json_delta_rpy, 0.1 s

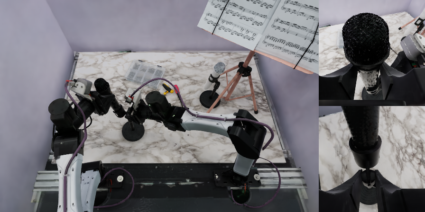R 239 173 183, 30 89 -34, 95 -32 0, 23. L 253 234 317, 86 -51 -6, -49 -85 17, 37. Camera -169 47 963, 50 -1 -87, -1 -100 0

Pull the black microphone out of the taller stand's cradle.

{"right": {"position": {"x": 0.0, "y": 0.0, "z": 0.4}, "grip": 0.00}, "left": {"position": {"x": 0.7, "y": 3.2, "z": 15.7}, "rotation": {"roll": 0.1, "pitch": -0.1, "yaw": 0.0}, "grip": 0.00}}
